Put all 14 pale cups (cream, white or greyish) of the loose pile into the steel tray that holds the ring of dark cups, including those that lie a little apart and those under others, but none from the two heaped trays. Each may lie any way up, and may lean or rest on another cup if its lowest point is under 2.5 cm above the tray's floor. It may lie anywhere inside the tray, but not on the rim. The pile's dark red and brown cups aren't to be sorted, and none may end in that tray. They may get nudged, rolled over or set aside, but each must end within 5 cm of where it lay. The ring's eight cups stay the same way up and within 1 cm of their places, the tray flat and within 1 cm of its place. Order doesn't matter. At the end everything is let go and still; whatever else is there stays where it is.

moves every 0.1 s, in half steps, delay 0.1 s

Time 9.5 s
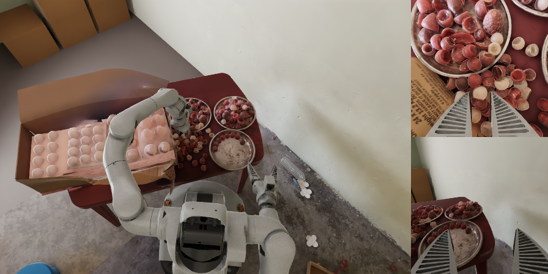C560 R574786375509535593600500490119e538746215 L474819435503599514587504452037e428695371

L506522500
L508520501
L508518501e514496503
L506516502e514494503
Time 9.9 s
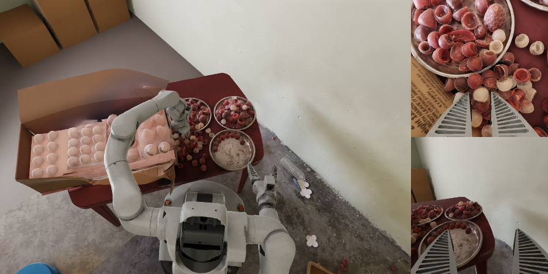C560 R574786375509535593600500490119e538746215 L473823435502599513587504452037e429697371

L511502507
L508504505
L504504504500500498495
L504502500500500498495
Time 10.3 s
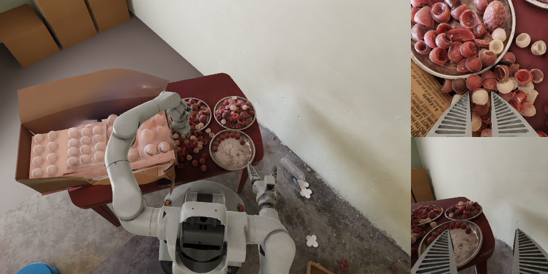C560 R574786375509535593600500490119e538746215 L474824436503599514587504452036e430697372

L502502498500500500494
L502502498500500500494e508488499
L500498500500498500494e510484499
L510488501500500498494
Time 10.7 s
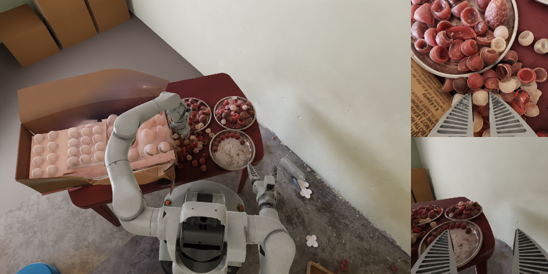C560 R574786375509535593600500490119e538746215 L473825435502599514588505452029e431696372

L510488501500500496495
L508490499500500498495
L506486498500500498507
L504484498
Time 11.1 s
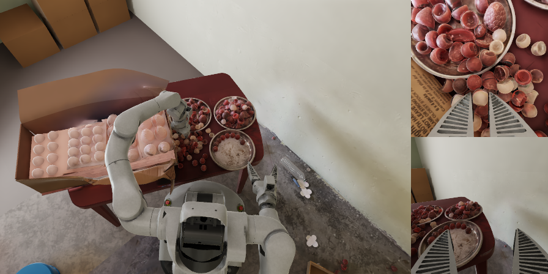C560 R574786375509535593600500490119e538746215 L474824436503599514587504452029e431694371

L504470500502504500500
L510456499504510500500e493462492
L536444497510522497500e489454489
L568438495516530495500
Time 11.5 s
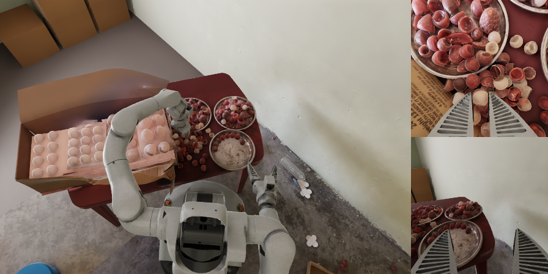C560 R574786375509535593600500490119e538746215 L476818435504599515584505447029e430690371

L577440490518534495500
L577442490516536495500
L579442488516536495500
L579442486516536495500
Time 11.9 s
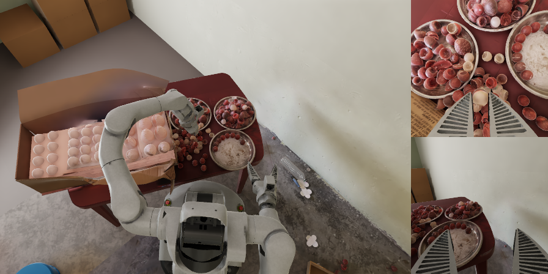C560 R574786375509535593600500490119e538746215 L492806432512596526567511426029e427682368

L579444484516536495500
L577444484516534495500
L579444484514536495500
L579444484514536495500
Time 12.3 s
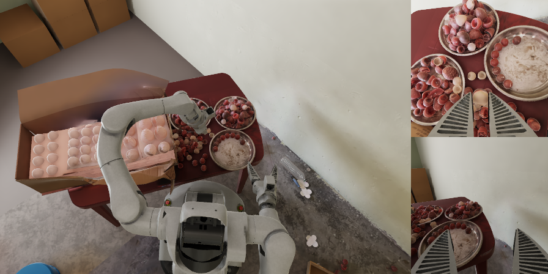C560 R574786375509535593600500490119e538746215 L505796430521593531549518415029e427678367

L549466488508522497500
L520486494502506498500
L506494498
L504496498
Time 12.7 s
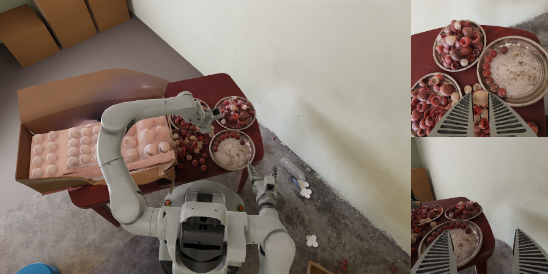C560 R574786375509535593600500490119e538746215 L513791429526591533539521410029e427676366

L504496500
L504496500
L504496500
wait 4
L506506502e506504504
L527524506e531512512
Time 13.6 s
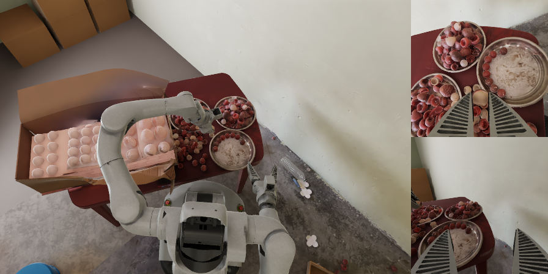C560 R574786375509535593600500490119e538746215 L514791429527591533539521410029e430677366

L553548508498500502500e564526521
L575574506498500506500e596542527
L598590501e618556523
L617598487e631566512
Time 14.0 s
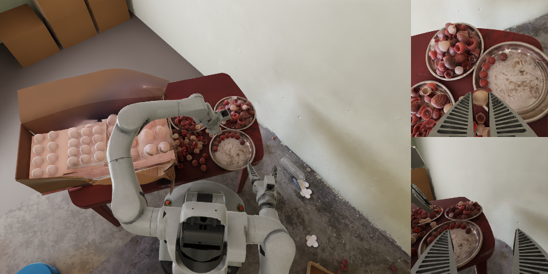C560 R574786375509535593600500490119e538746215 L526800431526591533539521410029e442681369

L628598472e636572498
L633592458e633574484
L628582446e622570471
L614564443500502498500e602558464
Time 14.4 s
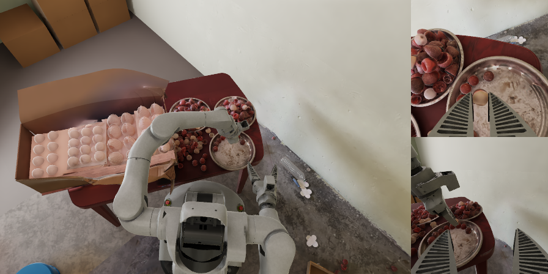C560 R574786375509535593600500490119e538746215 L552817426525591532539521410029e467694368

L589548451e574540466
L552530468502500498500e544526477
L519514487e515510491
L500506502
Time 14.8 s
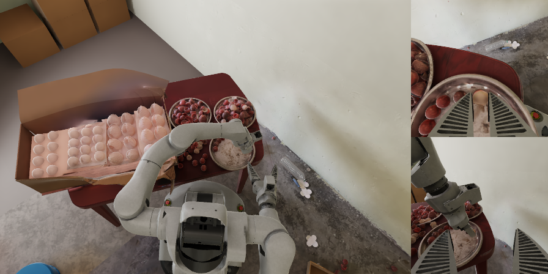C560 R574786375509535593600500490119e538746215 L568824418528591532539520410029e480701363

L496504502
L494504502
L494504502
L494504504
L496504502
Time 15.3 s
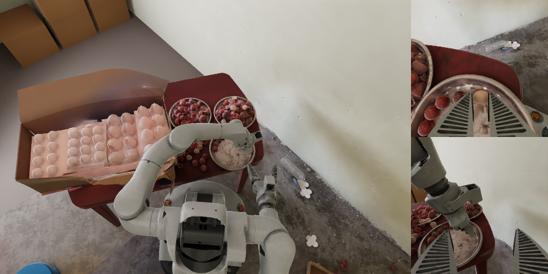C560 R574786375509535593600500490119e538746215 L568825418527591532539520410029e481701363

L496502502
hold
hold
hold
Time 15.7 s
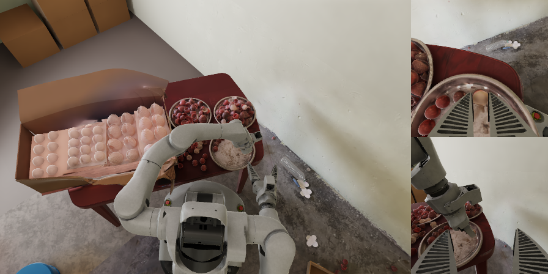C560 R574786375509535593600500490119e538746215 L567825418527591533539521410029e481702363

L500508500
L500516500
L502518502
L502518500
L504514496
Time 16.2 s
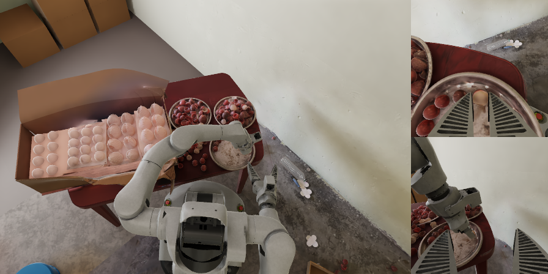C560 R574786375509535593600500490119e538746215 L566828419526590534540522411029e481703363

L506508494
L506504494498502500514
L504502494498502500508
L501490490e485504509
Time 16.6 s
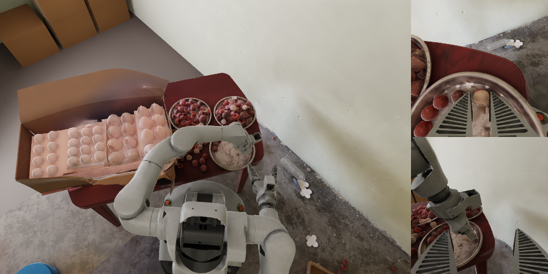C560 R574786375509535593600500490119e538746215 L567829419526590534540522411038e481704363

L497480486e475498514
L479470490498502504500
L471456492497504508500
L446440504493508515500
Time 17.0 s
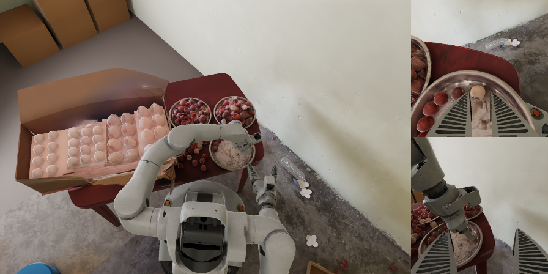C560 R574786375509535593600500490119e538746215 L564823417525591532537522410037e478700364

L424434506489512519500
L411428513490514521500
L409428513490514521500
L409428513490512521495
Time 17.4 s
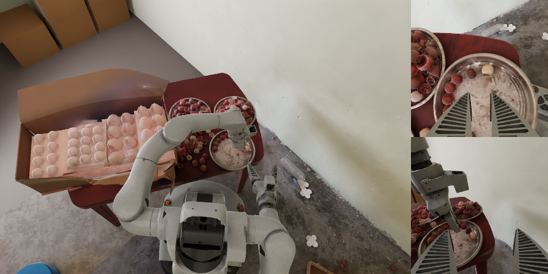C560 R574786375509535593600500490119e538746215 L547811418514596523526519405037e476689363

L411428511490512521495
L448454506495506512500e508454479
L488478501e509478487
L510490493
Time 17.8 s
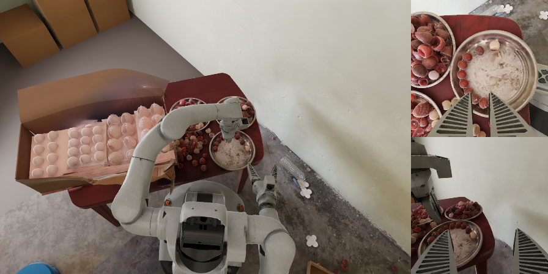C560 R574786375509535593600500490119e538746215 L535803420505598519520517404032e476680361

L506496494
L506496494
L506496494
L504498494
L504498496
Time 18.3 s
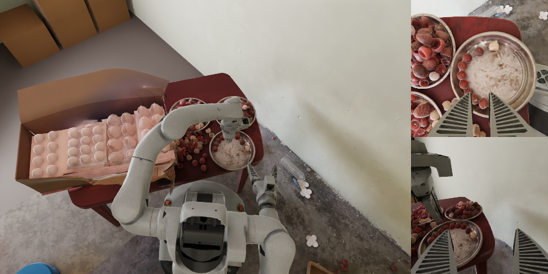C560 R574786375509535593600500490119e538746215 L535802420505598519519517403032e476679361

L502500498
L502500498
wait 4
L486506505498500502500e498502502
L453522520496500506500e494508506
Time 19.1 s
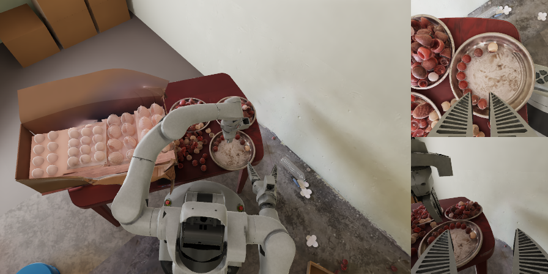C560 R574786375509535593600500490119e538746215 L536802419506598518519516403032e476680361

L405542539495498512500e485518513
L365554544489498517500e477524520
L330560539486498521500e474528522
L309556525482498523500e468530523
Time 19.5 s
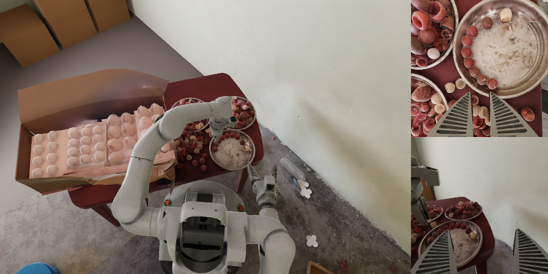C560 R574786375509535593600500490119e538746215 L513811426495599512518512402032e473683363

L304542509480498526500e468530523
L317530496480498524500e469528518
L351518489482498521500e475524514
L407508491489498513500e485518509
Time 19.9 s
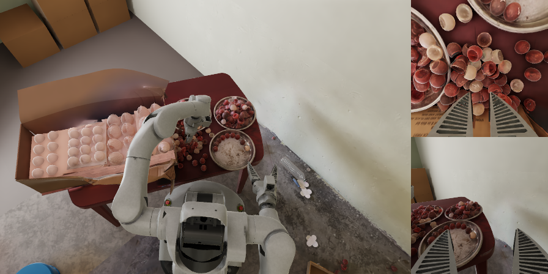C560 R574786375509535593600500490119e538746215 L472819426476597496519500402032e467688367

L462508495494498504500e494510504
L492502499
L496502502
L496502500
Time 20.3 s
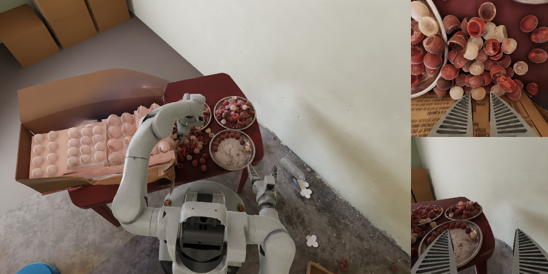C560 R574786375509535593600500490119e538746215 L467819426474596493520498402032e466690368

L496502500
L496500502
hold
hold
hold
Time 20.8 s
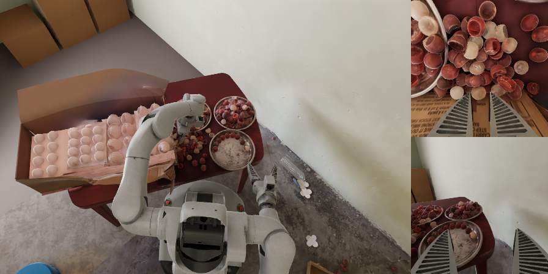C560 R574786375509535593600500490119e538746215 L467820426474596493519498402032e466690368

hold
L496508500500500502505
L494516500500500502505
L494522498
L494522500
L494518504
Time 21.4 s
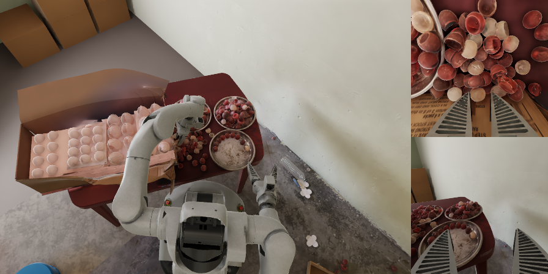C560 R574786375509535593600500490119e538746215 L466823425473596492520497402036e466692368

L493516509
L493516511
L493514509
L493510509
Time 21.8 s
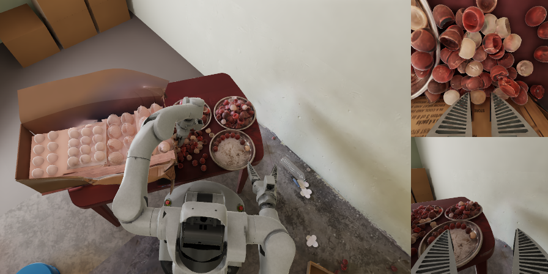C560 R574786375509535593600500490119e538746215 L466826424473596492520497402036e466694369

L495508508
L497506508504502500495
L499502508504502500495
L503498508502500500494
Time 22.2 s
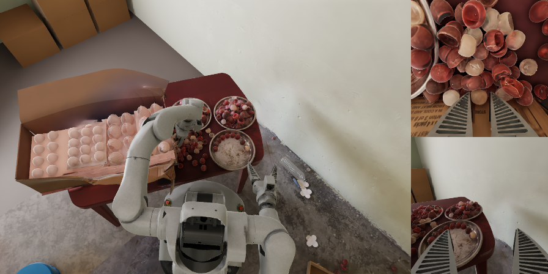C560 R574786375509535593600500490119e538746215 L464828424473596492519498402031e466695369

L505496510502500500494
L502496504500500500494
L500496498500500500494
L500492500500500500495
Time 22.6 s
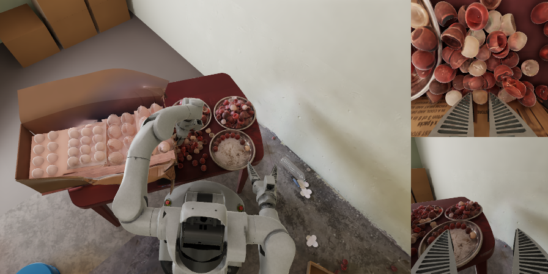C560 R574786375509535593600500490119e538746215 L465827425473596493519498402028e466695369

L500490504502500500495
L500486504502498500507
L500482504
L506468506504502494500
